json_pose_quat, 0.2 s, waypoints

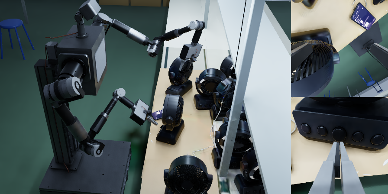R 406 -49 56, 79 -7 -61, -9 -100 0, 0. L 566 274 270, -27 -10 -96, -59 -77 25, 82. Camera 501 -1561 1284, -8 82 -56, 99 10 0
{"right": {"position": [0.406, -0.049, 0.056], "rotation": [0.019, 0.896, -0.042, 0.442], "gripper": 0.000}, "left": {"position": [0.566, 0.274, 0.270], "rotation": [0.092, 0.934, -0.327, -0.114], "gripper": 0.082}}

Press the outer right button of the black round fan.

{"right": {"position": [0.403, -0.062, 0.054], "rotation": [0.024, 0.896, -0.044, 0.442]}, "left": {"position": [0.566, 0.275, 0.268], "rotation": [0.091, 0.934, -0.327, -0.114]}}
